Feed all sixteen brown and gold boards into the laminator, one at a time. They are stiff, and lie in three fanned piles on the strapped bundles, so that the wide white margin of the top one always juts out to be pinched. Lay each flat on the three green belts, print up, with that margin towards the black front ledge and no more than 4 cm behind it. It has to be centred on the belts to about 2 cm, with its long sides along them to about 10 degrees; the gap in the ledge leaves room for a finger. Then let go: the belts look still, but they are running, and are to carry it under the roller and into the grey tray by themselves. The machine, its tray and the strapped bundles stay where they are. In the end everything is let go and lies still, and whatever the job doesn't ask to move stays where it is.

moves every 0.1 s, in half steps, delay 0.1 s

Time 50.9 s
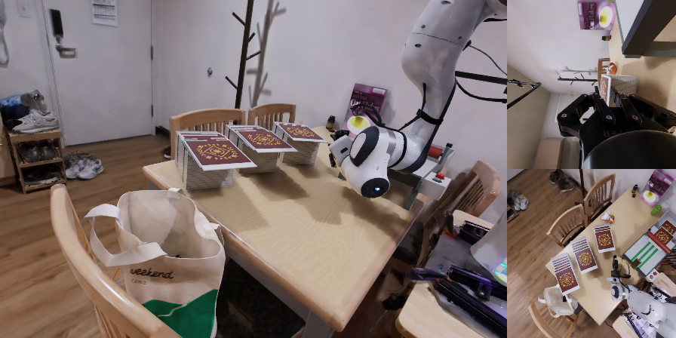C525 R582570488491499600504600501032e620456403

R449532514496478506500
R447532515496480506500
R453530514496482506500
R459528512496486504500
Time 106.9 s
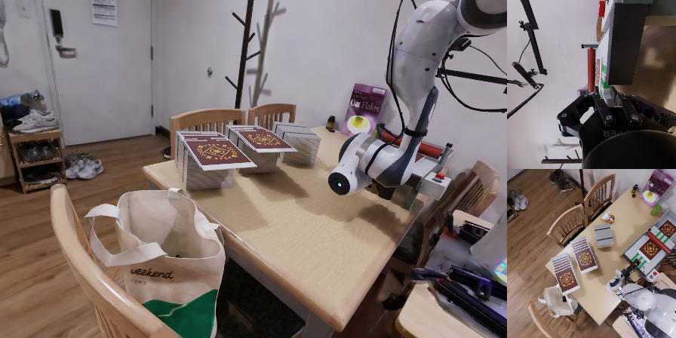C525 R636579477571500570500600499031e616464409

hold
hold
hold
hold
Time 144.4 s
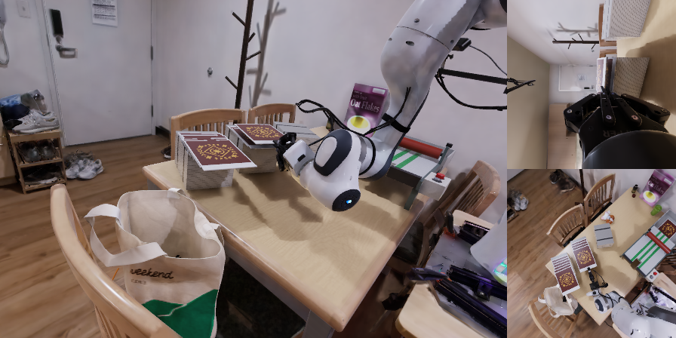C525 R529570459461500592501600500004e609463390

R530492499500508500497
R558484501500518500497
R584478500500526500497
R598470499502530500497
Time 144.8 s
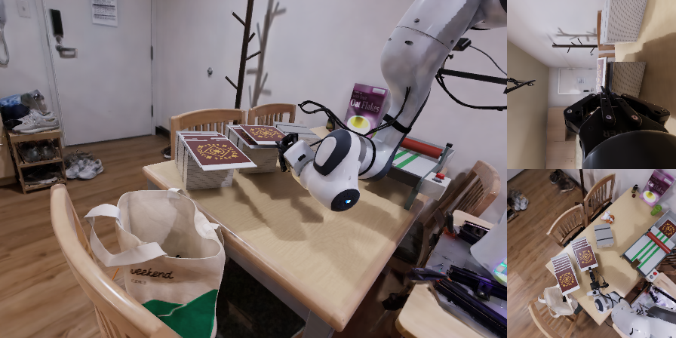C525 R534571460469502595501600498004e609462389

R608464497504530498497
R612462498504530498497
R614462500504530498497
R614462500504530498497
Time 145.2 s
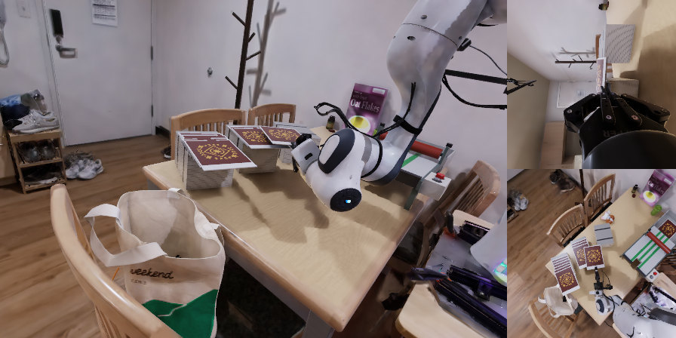C525 R548570461485502599501600498004e611460388

R612462500502532498497
R612464500502532498497
R612464502502532498497
R614466504504532496497
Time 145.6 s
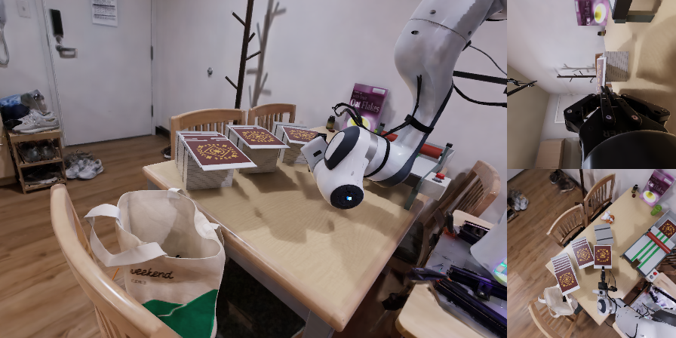C525 R563568462503503600500600497004e613458388

R614466506504532496497
R614468506502532496497
R614468506502532498497
R614468506502534498497
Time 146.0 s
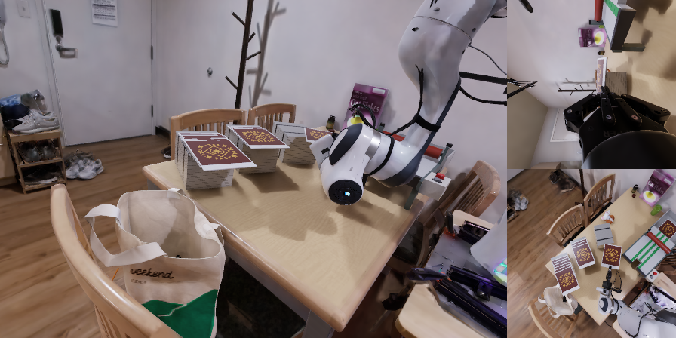C525 R578567464520503598501600497004e615456389

R614468506504534498497
R614470506504534498497
R614472506504534498497
R614474508504534498497
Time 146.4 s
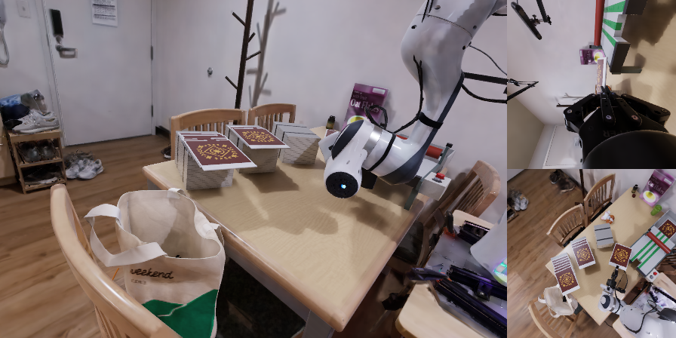C525 R593566465538503593500600496004e616455391

R616476510504534496497
R616478510504534496497
R614482512504534496497
R614484512506532496497
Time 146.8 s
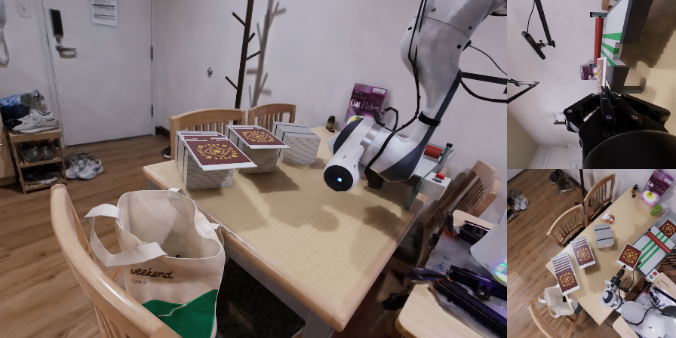C525 R609566467554503584500600497004e618455394

R611492513506532496497
R609498515506530496497
R601512519504526496497
R589522520504522496497
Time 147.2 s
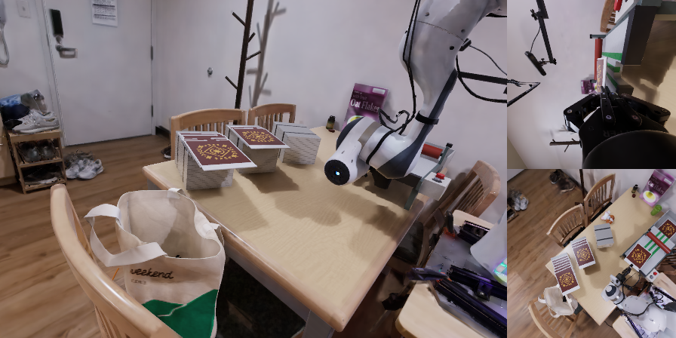C525 R623567471567502575499600498004e618456398

R569524515502516496497
R549530514500508498497
R533532516
R523530517
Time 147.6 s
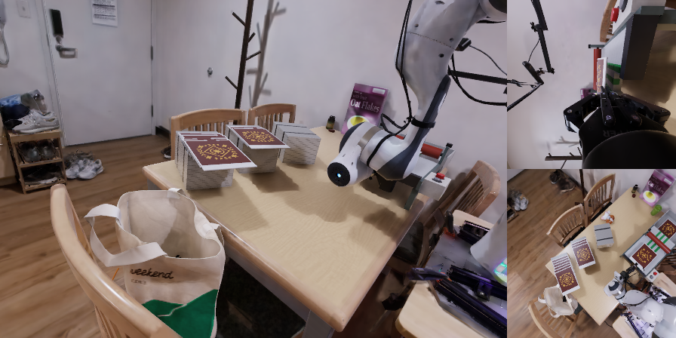C525 R632571473571501570500600499004e617458402

R519528521
R513520519
R509518518
R507516518
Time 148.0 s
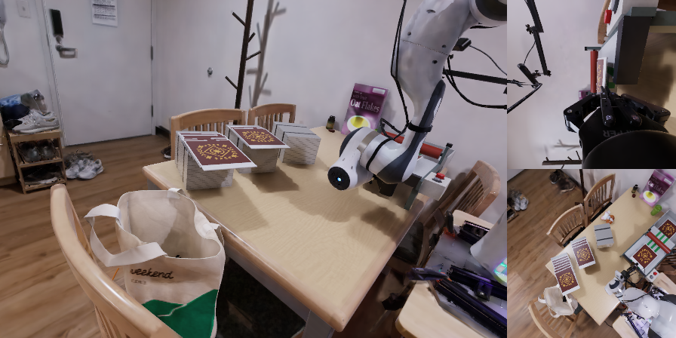C525 R634575474572501569500600499004e616461403

R505516518
R505518518
R507518518
R505516518
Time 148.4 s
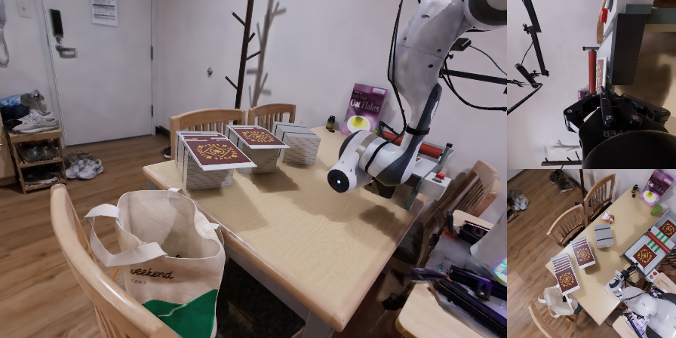C525 R635577474572501569500600499004e615463405

R505510516
R503504514
R501502514
R501500512
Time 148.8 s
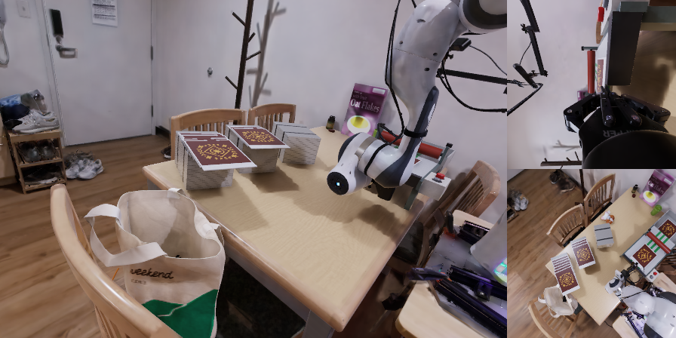C525 R635579475572501569500600499004e614464405

R501500512
R504500510
R504500504
hold
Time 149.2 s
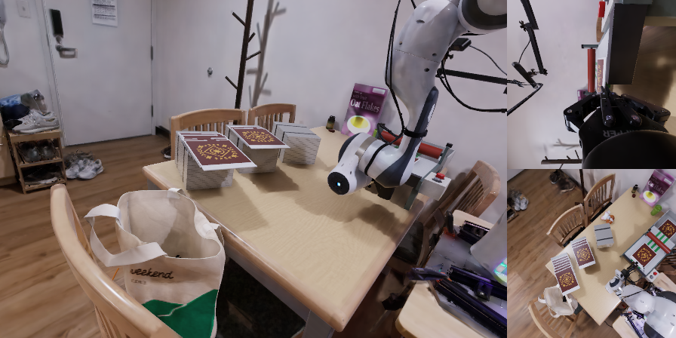C525 R636579477571500570501600499004e614464406

hold
R498500494
R498498496
R500498496
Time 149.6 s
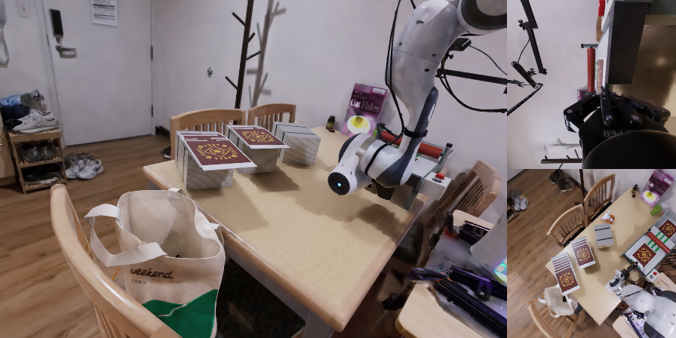C525 R635579477571500570500600499004e614464406

R502496498
R504496498
R504496498
R502496498
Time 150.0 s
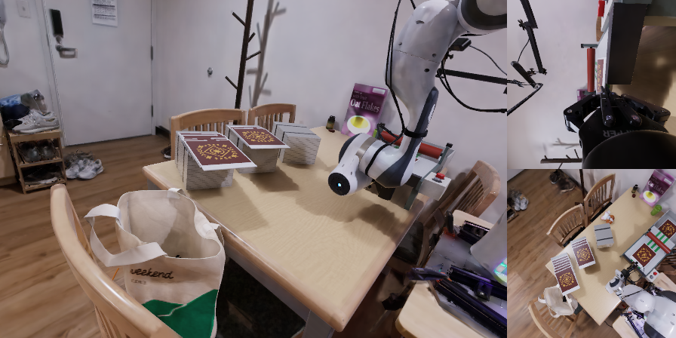C525 R635579477571500570501600499004e614464406

R500496500
R498496500
R498496500
R500496500
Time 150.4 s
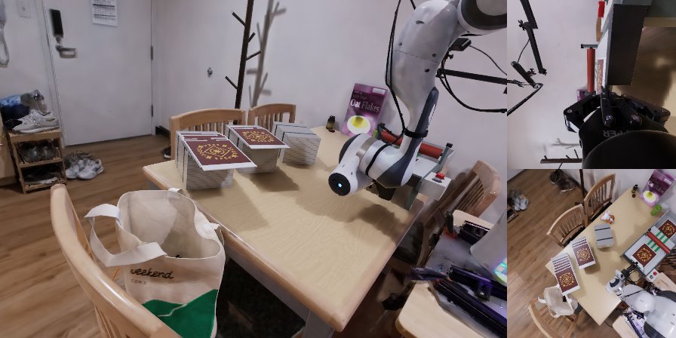C525 R636579477571500570501600499004e614464407

R500496500
R500496500
R500496500
R500496500
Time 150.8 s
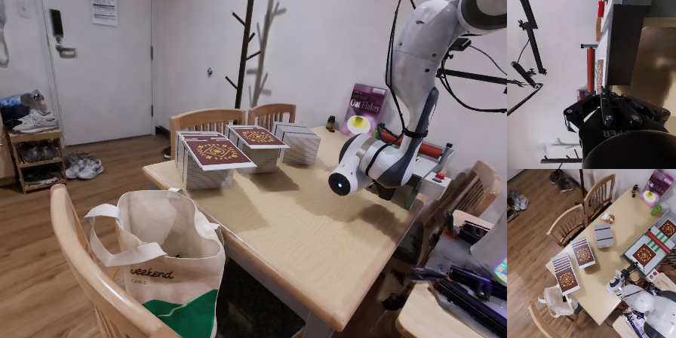C525 R636579476571501570501600499004e614464407

R500496500
hold
hold
hold
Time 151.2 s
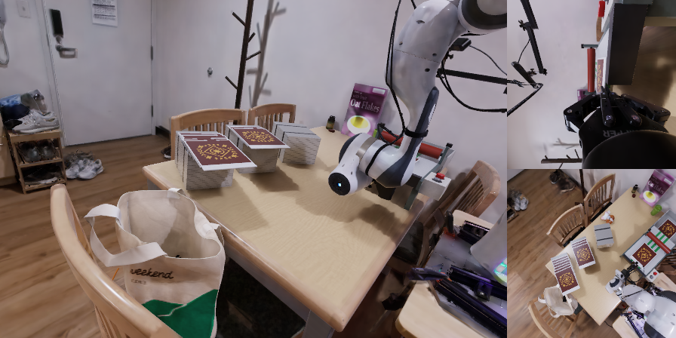C525 R635579477571500570500600499004e615464406

hold
hold
R500500500500500500527
R500500500500500500527
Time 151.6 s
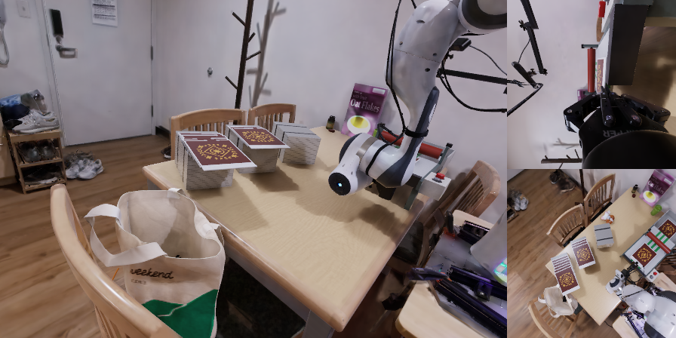C525 R636579477571500570501600499006e615464406

R500500500500500500525
R498500500500500500516
R498502500500500500508
hold
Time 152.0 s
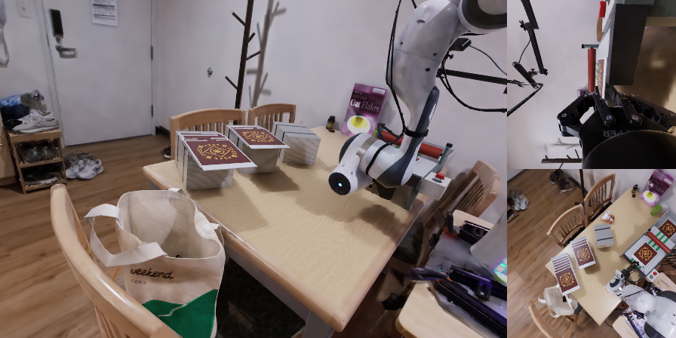C525 R636578477571500570501600499031e615464406

hold
hold
hold
hold
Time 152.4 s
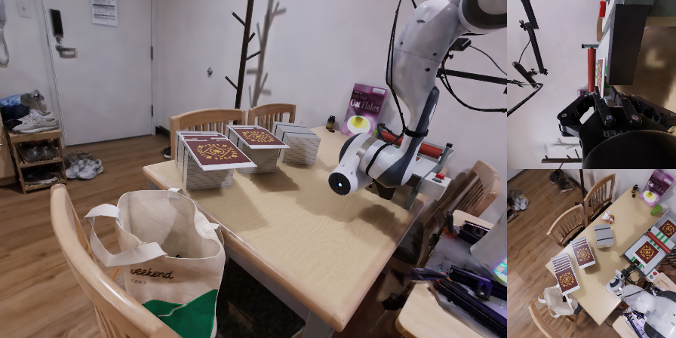C525 R636578477571500570501600499031e615464406

hold
hold
hold
hold
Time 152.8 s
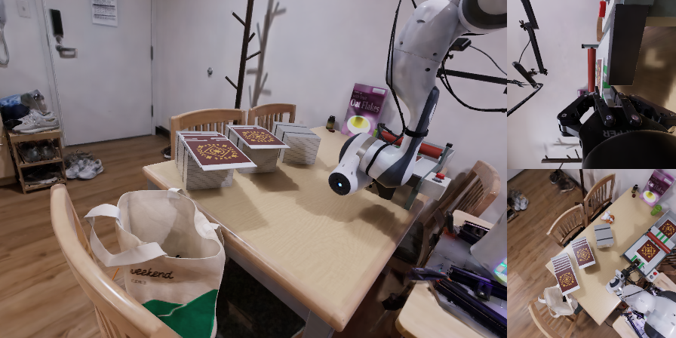C525 R636578477571500570501600499031e615464406

hold
hold
hold
hold
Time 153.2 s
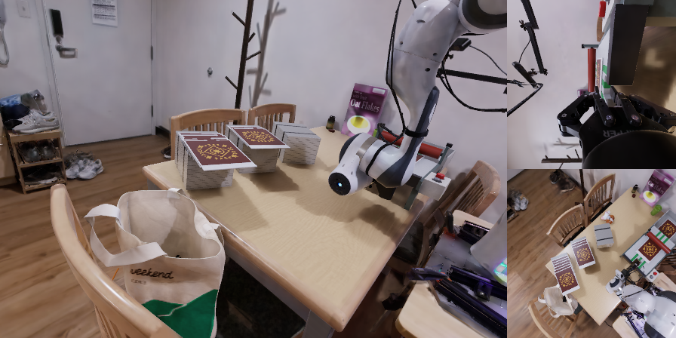C525 R636578477571500570501600499031e615464406

hold
hold
hold
hold
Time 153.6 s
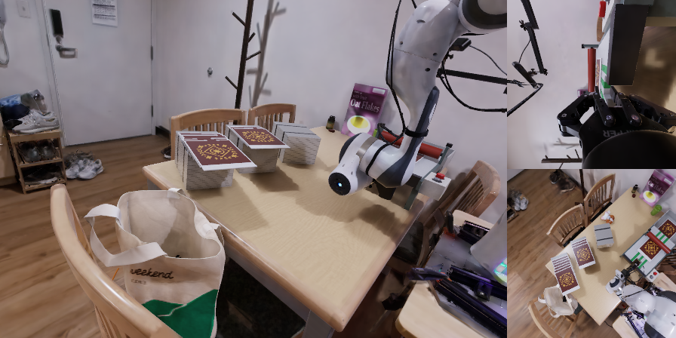C525 R636578477571500570501600499031e615464406

hold
hold
hold
hold
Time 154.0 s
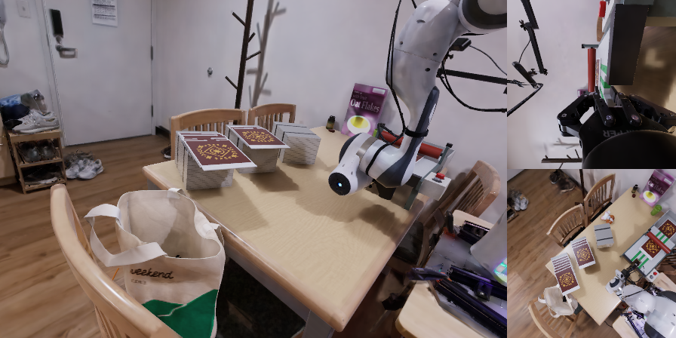C525 R635578476571500570501600499031e615464406

hold
hold
hold
hold
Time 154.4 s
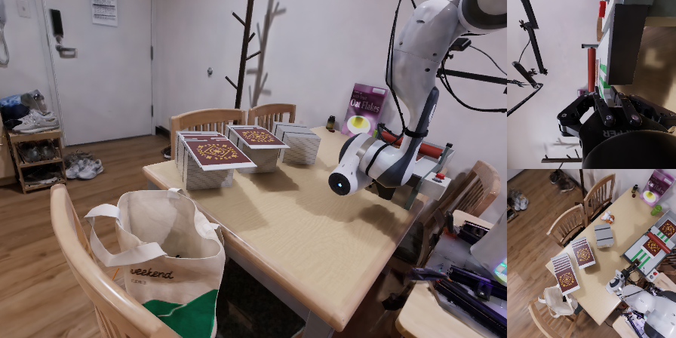C525 R635579477571500570501600499031e614464406

R491492490
R481486479
R468466462
R458446450
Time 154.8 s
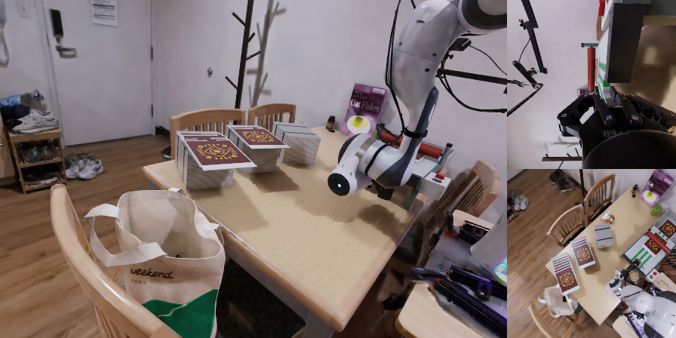C525 R633578475570500571501600500031e614464405

R445436445500498500500
R435432447498492500500
R428440452496484500500
R426448458494478498500
